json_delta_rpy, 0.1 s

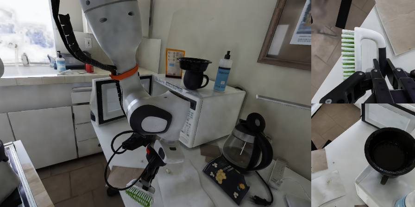R 362 -263 67, -20 10 -98, 93 33 -16, 15. Camera 66 -518 540, 71 60 -38, 67 -74 9

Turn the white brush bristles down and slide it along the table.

{"arm": {"position": {"x": 11.4, "y": 8.1, "z": 5.0}, "rotation": {"roll": 3.8, "pitch": -0.8, "yaw": 3.6}, "grip": 0.00}}
